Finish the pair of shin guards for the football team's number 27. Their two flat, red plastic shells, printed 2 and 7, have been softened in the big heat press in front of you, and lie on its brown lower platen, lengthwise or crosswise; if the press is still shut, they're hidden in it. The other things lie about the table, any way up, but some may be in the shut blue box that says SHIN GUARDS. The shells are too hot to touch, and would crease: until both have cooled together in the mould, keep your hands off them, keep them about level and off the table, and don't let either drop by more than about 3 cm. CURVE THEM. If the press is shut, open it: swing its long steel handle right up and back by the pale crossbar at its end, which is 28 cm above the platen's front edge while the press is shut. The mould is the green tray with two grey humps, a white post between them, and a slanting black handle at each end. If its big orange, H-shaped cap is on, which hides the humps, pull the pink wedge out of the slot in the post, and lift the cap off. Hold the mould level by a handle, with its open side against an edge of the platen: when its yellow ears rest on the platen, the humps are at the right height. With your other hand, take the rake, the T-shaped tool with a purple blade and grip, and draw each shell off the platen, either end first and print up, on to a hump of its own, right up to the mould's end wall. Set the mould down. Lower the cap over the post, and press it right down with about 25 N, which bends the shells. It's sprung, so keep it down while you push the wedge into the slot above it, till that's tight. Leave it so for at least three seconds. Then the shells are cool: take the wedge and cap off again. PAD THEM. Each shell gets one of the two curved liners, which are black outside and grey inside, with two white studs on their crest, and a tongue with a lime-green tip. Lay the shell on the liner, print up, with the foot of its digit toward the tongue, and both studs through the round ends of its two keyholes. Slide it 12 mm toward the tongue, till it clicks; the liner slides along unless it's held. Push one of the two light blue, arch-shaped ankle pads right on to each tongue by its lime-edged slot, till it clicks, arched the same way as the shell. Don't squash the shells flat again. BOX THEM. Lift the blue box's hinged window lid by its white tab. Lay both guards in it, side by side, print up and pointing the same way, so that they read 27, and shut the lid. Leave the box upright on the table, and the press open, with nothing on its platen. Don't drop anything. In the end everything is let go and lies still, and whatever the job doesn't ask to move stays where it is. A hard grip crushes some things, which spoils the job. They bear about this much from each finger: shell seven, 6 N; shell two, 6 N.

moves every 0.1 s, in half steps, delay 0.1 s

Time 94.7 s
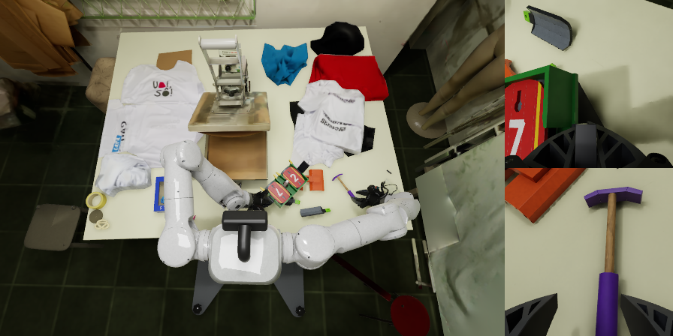C572 R628823314446576535573523564047e612717268 L519812300567574504440556443010e437695318

R477486513504490502500 L489492489500510498491e504484498
R475484515506490502500 L491492487502510496491
R486490507504494502500 L496494492502506496491
R486490507504494502500 L497494490500506498491
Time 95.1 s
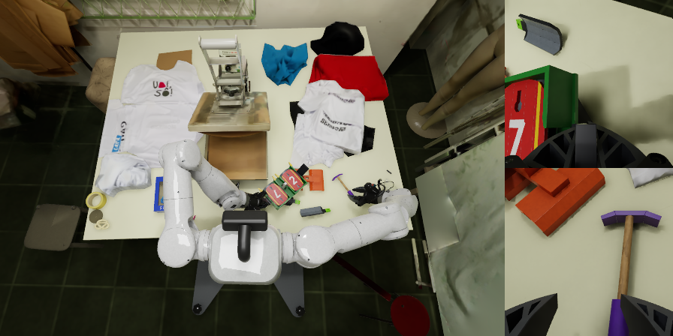C572 R623821316442575533569523569047e612715269 L516812298567574501438557446010e437693318

R481488509504490502500 L493492490500508498491
R477484515506490502500 L489494489500508498491
R477486513506490502500 L489494489500508498491
R475486513508490502500 L489494489500508496491
